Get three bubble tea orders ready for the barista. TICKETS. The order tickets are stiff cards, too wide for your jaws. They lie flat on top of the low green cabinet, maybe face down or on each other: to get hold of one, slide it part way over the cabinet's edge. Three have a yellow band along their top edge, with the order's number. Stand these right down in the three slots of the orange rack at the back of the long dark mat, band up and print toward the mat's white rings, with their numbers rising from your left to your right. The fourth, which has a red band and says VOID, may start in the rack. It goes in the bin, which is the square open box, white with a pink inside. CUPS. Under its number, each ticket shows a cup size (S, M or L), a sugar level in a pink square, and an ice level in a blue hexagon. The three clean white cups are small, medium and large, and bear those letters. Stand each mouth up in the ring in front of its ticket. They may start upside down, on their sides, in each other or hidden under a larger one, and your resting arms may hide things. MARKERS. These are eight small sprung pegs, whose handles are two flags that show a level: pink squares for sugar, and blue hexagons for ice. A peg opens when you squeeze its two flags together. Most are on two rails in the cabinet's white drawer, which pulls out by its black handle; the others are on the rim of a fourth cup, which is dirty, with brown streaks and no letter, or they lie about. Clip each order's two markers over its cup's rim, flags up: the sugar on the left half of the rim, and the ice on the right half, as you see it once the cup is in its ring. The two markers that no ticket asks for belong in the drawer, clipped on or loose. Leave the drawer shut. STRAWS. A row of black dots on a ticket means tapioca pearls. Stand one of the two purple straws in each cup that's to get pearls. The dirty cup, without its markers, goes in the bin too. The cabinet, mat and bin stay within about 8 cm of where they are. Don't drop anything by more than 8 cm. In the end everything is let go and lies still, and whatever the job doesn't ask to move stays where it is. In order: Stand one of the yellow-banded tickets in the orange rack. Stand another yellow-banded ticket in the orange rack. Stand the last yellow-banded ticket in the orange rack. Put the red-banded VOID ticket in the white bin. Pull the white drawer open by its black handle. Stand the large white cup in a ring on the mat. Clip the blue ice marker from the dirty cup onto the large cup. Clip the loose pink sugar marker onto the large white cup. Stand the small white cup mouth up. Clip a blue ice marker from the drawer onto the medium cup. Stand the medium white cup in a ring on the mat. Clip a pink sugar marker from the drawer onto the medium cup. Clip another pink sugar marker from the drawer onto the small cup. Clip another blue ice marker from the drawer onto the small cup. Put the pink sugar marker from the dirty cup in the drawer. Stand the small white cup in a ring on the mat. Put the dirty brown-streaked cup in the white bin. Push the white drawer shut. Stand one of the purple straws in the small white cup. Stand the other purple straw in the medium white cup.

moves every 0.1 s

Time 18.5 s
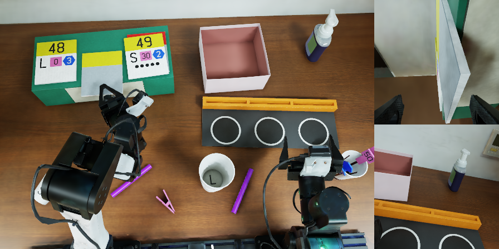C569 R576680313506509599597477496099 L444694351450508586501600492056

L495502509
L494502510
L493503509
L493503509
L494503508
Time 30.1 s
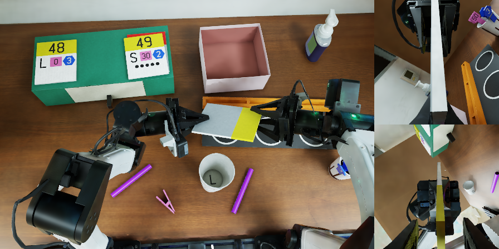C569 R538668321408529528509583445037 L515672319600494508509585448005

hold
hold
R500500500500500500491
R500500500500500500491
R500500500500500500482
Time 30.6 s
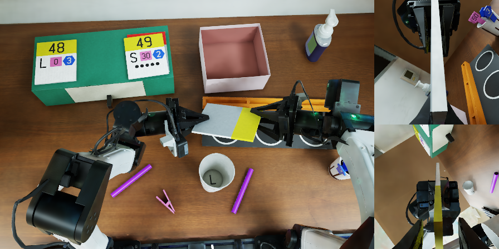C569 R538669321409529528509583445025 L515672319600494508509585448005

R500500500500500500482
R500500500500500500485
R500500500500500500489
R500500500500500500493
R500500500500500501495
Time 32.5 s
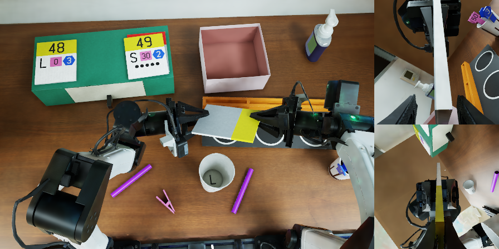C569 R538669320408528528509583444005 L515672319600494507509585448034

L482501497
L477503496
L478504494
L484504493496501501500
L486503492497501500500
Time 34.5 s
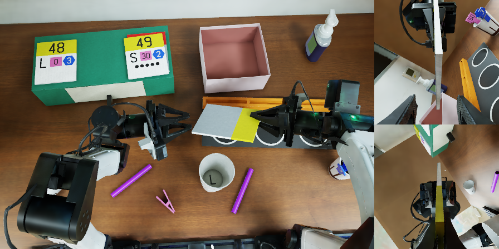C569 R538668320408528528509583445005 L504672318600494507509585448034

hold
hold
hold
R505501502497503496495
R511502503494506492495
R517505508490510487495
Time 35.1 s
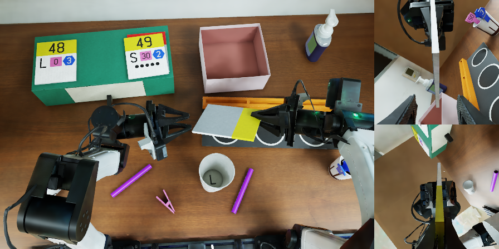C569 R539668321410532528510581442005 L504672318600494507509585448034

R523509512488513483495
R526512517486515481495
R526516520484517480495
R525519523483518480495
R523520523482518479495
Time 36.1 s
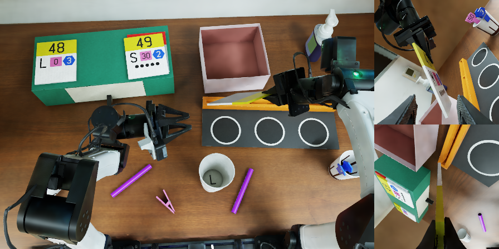C569 R548674339445577533518550415005 L504672318600494507509585448034

R507520523483521479495
R504518522483522478495
R502517521484522478495
R500515519485522477495
R500514516486521478495
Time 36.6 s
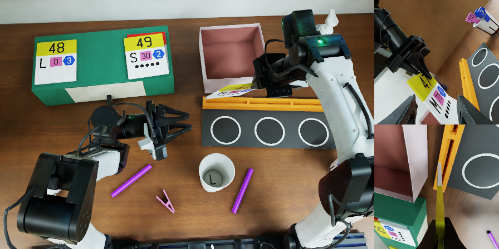C569 R543678346470593522512526404005 L504672318600494507509585448034

R504510512491518482495
R505510510493516484495
R504508506493515484495
R502508506493514485495
R503509505495511488495
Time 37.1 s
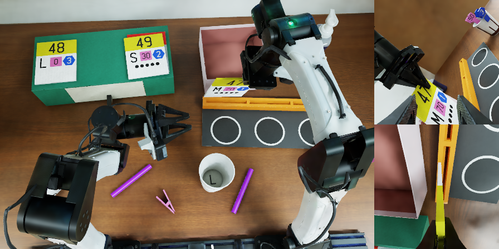C569 R539680350487598515502515401005 L504672318600494507509585448034

R506510504496510489495
R507510502496508490495
R506511501496507490495
R504513500495506491495
R505512500495506491495
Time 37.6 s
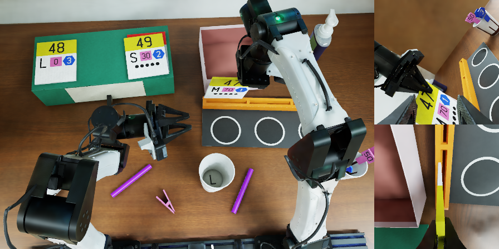C569 R538683351494599510498510401005 L504672318600494507509585448034

R507509501497505492495
R508507500498504493495
R508505499499504494495
R508505499499504495495
R508505499499503495495
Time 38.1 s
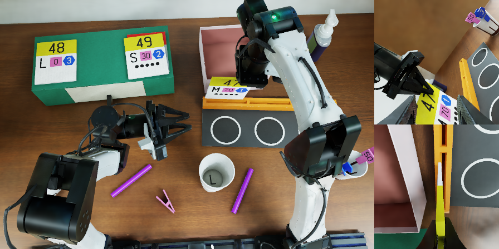C569 R539684351497600509496509401005 L504672318600494507509585448034

R507505499499502495495
R505505498499502496495
R502504498
R501503498
R501503498
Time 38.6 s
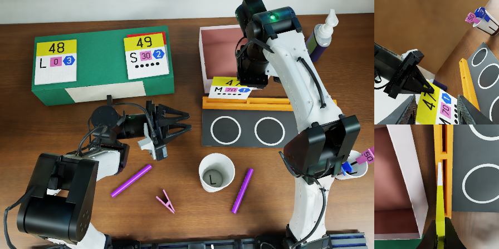C569 R540684352501600510494510401005 L504672318600494507509585448034

R500503498
R500503498
R500503498
R500502498
hold
hold
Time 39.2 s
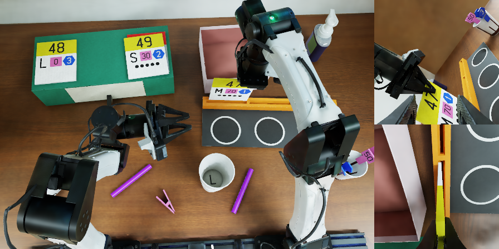C569 R540685351501600508494509401005 L504672318600494507509585448034

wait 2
R498501500
R496502500499500501495
R496503500
R496503501
R497501501
R497500501
R497501501
R497501501500500501495
R497503500499500500495
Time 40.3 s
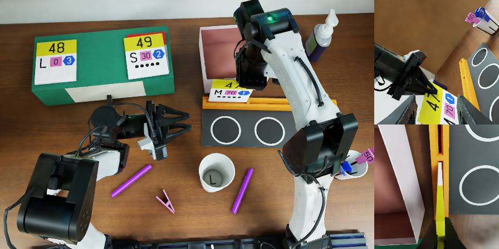C569 R540686351502600507494507400005 L504672318600494507509585448034

R497505501
R498505502498500500495
R499504502
R499505503
R498506502499500500495
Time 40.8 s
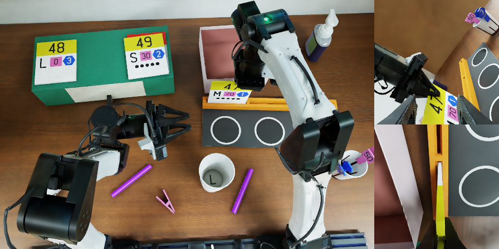C569 R539688351502600505494506400005 L504672318600494507509585448034

R498509503498500500495
R498511503
R498507503
R498505502498500500495
R498505502
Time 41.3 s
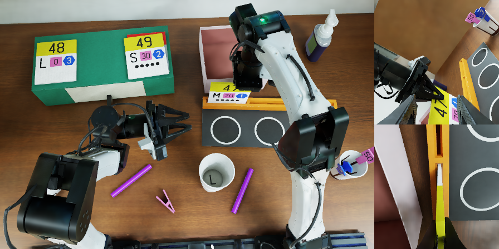C569 R539692352503600503494503400005 L504672318600494507509585448034

R498504503
R498501502
R498501502
R498501502
R498501502
R498501502
R498501502
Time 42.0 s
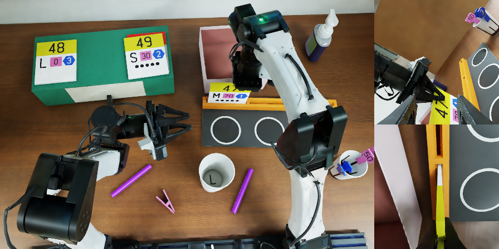C569 R539692352503600502494502400005 L504672318600494507509585448034

R499501501
R499501501
R499501501
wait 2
R500501501500500500531
R500501501500500500531
R500499501500500500520
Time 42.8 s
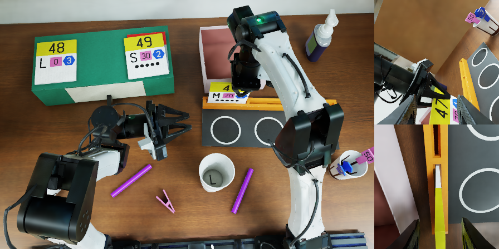C569 R539695352503600500494500400034 L504672318600494507509585448034

R501493501
R501490502503500501500
R501491501
R501487501504500501500
R500482501505500501500
R500476500506500502500
R501470501508500502500
R500464502510500503500
R500462502511500503500
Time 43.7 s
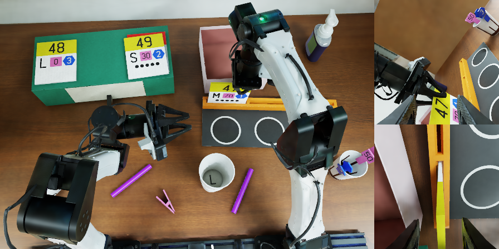C569 R538691352502600504494504400035 L504672318600494507509585448034

R500470501508500502500
R501478500506500502500
R501485500504500501500
R501488498503500501500
R501488498503500501500
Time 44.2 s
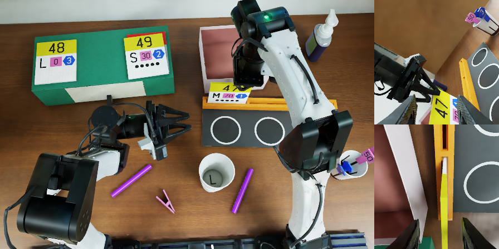C569 R538687353501600508493508401035 L504672318600494507509585448034

R501488498
R501490497
R501494498
R501500498
R501504498
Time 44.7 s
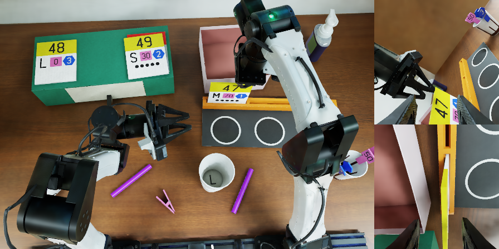C569 R538683352499599511493511401035 L504672318600494507509585448034

R500505499
R501505498
R501504499
R500503499
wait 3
L491500507496495499507
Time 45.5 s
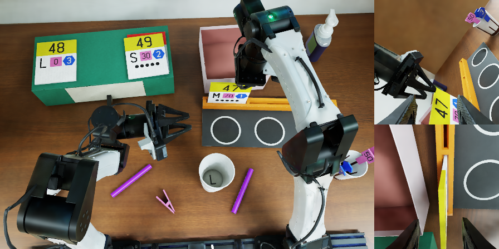C569 R539684352500599510493510401035 L503672318600494508509585448036

L482500514493491498507
L472501522488486497500
L468500528485483496500
L477500521488486497500
L477500522487486496500
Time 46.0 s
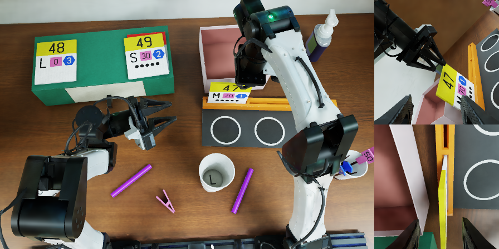C569 R539684352500599510493510401035 L493672325597494524520577440041

L473500525487484496500
L477500522489486496500
L475499523489485496500
L472499526487484496500
L476498522490486497500
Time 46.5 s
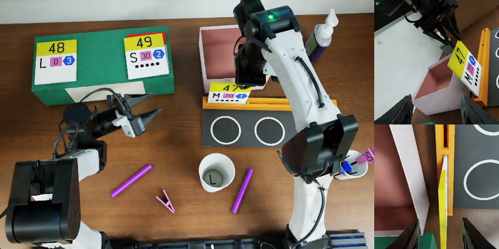C569 R539684352500599510493510401035 L483674333590497543535564432041

L474495525492485497500
L471493528491483497500
L475492525493486498500
L473489528494485498500
L469490531493483497500
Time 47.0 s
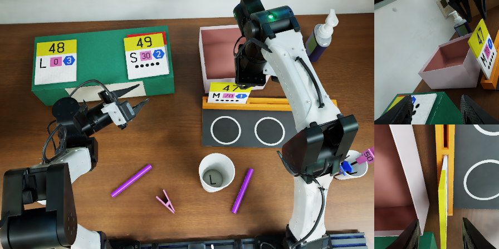C569 R539684352500599510493510401035 L474676341581502558549551429041

L474490526495486498500
L472490527494485498500
L469490529492484498500
L474488526495486498500
L471487528496484499500
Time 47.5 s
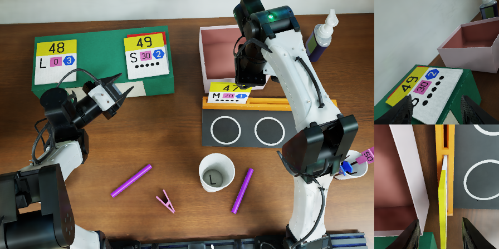C569 R539684352500599510493510401035 L463677349569510571563540433041

L468490529492483498500
L472489525495486499500
L470487527496485499500
L468490530493483498500
L472490526494486498500
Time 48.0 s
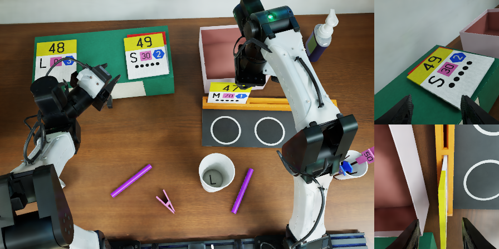C569 R539684352500600510493510401035 L453676357556519581575529441041

L469492528493484498500
L466498530490483498500
L471498526493486499500
L468501528492484499500
L465505530489483497500
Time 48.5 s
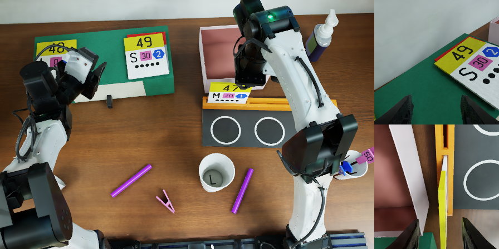C569 R539684352500600510493510401035 L443675365542529586585520452041

L470503527492486498500
L467502528492484498500
L465504530489483498500
L470503526492486498500
L467503528492484499500
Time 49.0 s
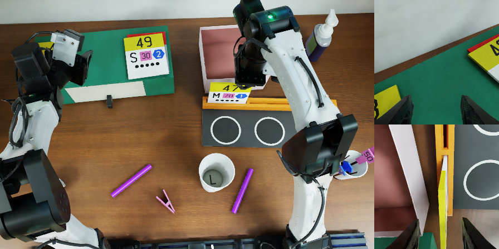C569 R539684352500600510493510401035 L433677373527541587593512466041

L464506529489482498500
L470504526492485498500
L467505527492484498500
L464508528490482498500
L469506525493485499500
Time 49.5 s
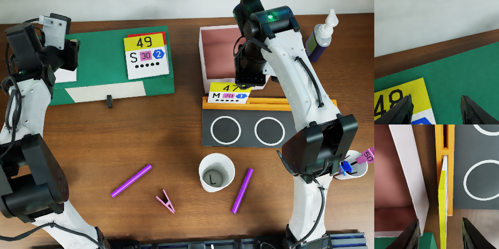C569 R539684352500600510493510401035 L422679382512554583598505482041

L468508524492485499500
L469509523491485498500
L469508526493485499500
L472511522494487499500
L476512518495489499500
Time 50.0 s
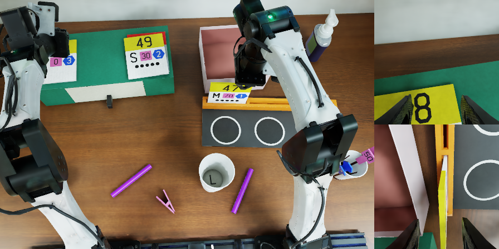C569 R539684352500600510493510401035 L413681389501563577600501498041

L480512516496490500500
L483511514496492500500
L485510513497493500500
L486509513497494500500
L487509511497494500500
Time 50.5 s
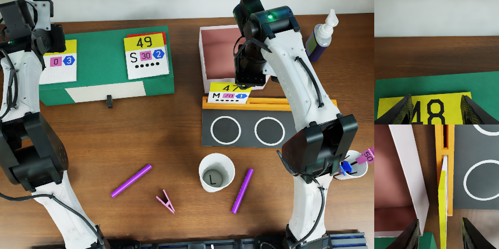C569 R539684352500600510493510401035 L409683392496568573600501505041

L487510511498494500500
L488510511498495500500
L490510509498496500500
L492508507
L493507506
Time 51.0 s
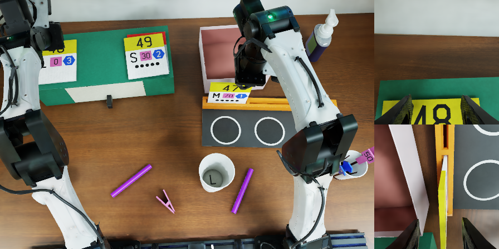C569 R538684352500600510493510401035 L407684393493569572600500509041

L494507506
L494507506
L494508506
L495507504
L497505503
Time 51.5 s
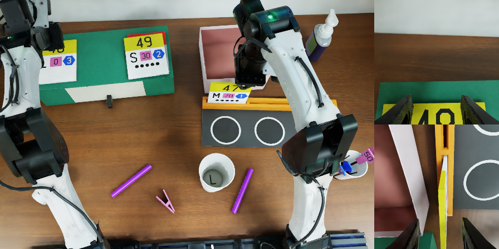C569 R538684352500600510493510401035 L406686394492570571599500510041

L499500502
L500498501
hold
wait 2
L500507506
L499514511
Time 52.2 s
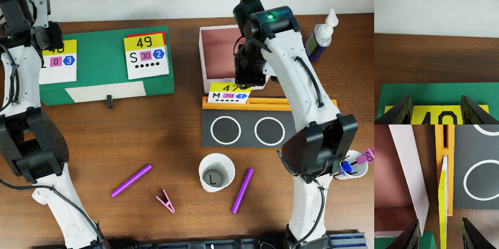C569 R538684352500600510493510401035 L405686395492570571599501511041

L499520512
L500524510
L501519506
L502512503
L503508498
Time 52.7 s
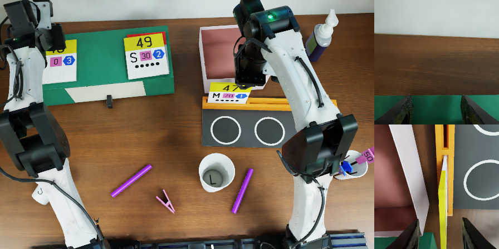C569 R538684352500600510493510401035 L404692399491569572599501511041

L504509493
L505510486
L505504483
L506500480
L505500478
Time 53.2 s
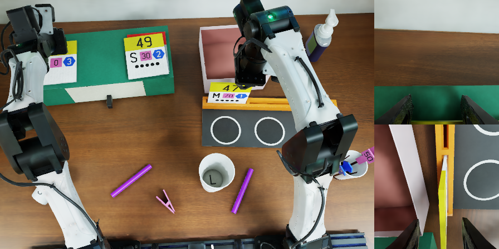C569 R538684352500600510493510401035 L405694396491568572599501511041

L504500478
L504501477
L504501477
L504501477
L504501478
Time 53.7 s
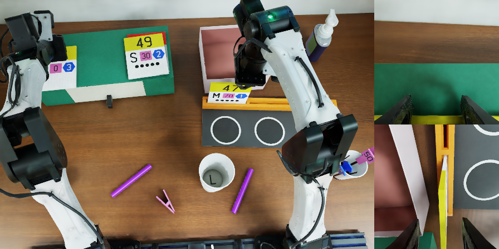C569 R538684352500600510493510401035 L405694390491568572599501512041

L505502480
L505502481
L505502482
L505502481
L505502481
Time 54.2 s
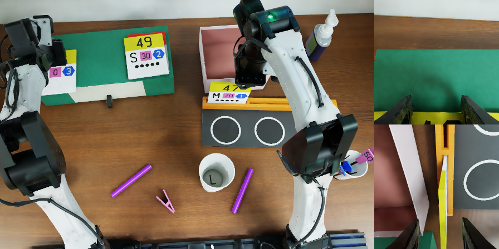C569 R538684352500600510493510401035 L405694386490568572599500513041

L505503484
L505503487
L504503489
L504502489
L504502490
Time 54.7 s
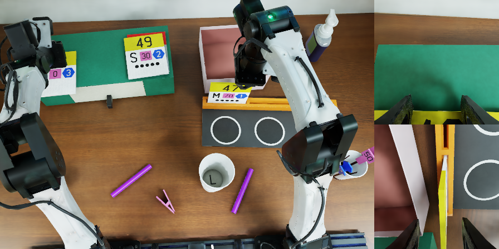C569 R538684352500600510493510401035 L405694385490568572599500513041

L504502490
L504502492
L504502495
L503502497
L503502498
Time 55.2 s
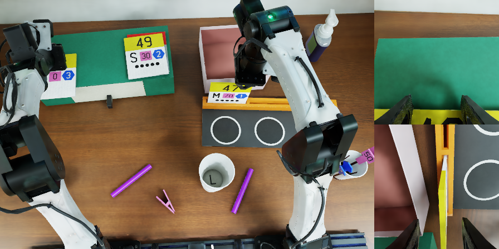C569 R538684352500600510493510401035 L406694383491569572599501511041

L502502499
L502502499
L502502500
L501502500
L501502500
L501502500
L501502500
L501502500
L501502500
hold
L501502500
hold
L501501502
L501500504
L500498507
L499496510
L499491512
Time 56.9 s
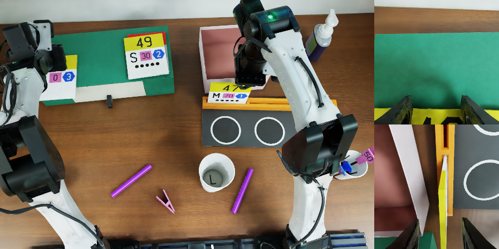C569 R538684352500600510493510401035 L406694382493571570599500511041

L498485514503499501500
L497476513504499501500
L496467512505499502500
L496468514506499502500
L496473515507499502500
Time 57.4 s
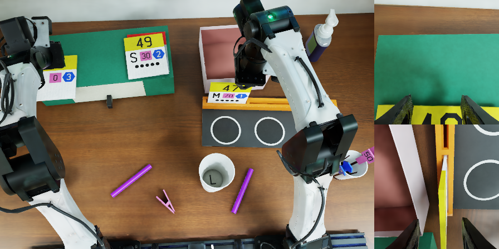C569 R538684352500600510493510401035 L406691382493573568599499511041

L497477514507499502500
L497480513507499502500
L497480513507499502500
L497480513506499502500
L497482512506499502500
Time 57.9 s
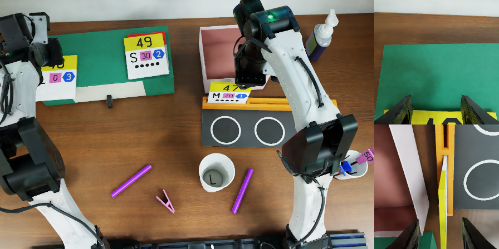C569 R538684352500600510493510401035 L406687383492571570599500511041

L497489508504499501500
L499499503
hold
hold
hold
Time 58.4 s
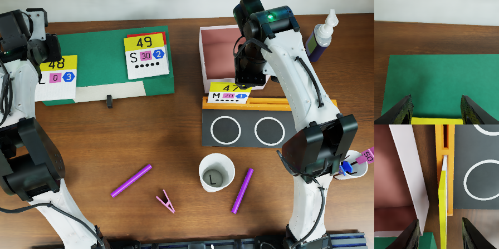C569 R538684352500600510493510401035 L405685385492569572599500511041

hold
hold
hold
hold
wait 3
L500494489500502506533
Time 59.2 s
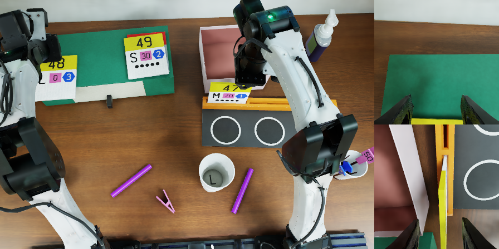C569 R538684352500600510493510401035 L405686385491569572599500512050

L501489477500503511533
L503487461499504516516
L504479453500506520500
L503473458502506519500
L503477457501506520500
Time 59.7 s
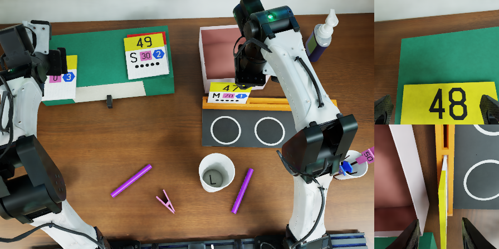C569 R538684352500600510493510401035 L406683373483566573598517507074

L504486453499506520500
L505493455498505518500
L505494454498506519500
L505494453499506521500
L505496456498505519500
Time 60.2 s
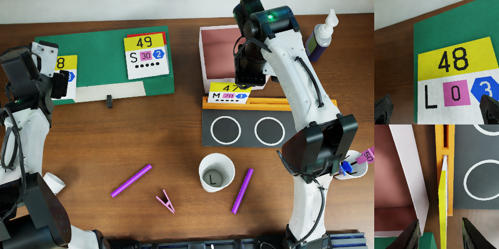C569 R538684352500600510493510401035 L408680357473561575592538502074

L505497456498506520500
L505500453498506522500
L504502459497505518500
L505503460497505520500
L506504460497506522500
